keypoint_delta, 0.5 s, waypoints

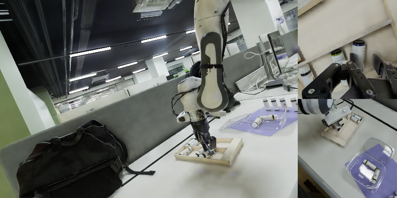R 150 360 657, -2 99 12, 22 12 -97, 34. Camera 391, -2 6 100, 93 38 0

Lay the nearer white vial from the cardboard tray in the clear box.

R499511502494498509499502501
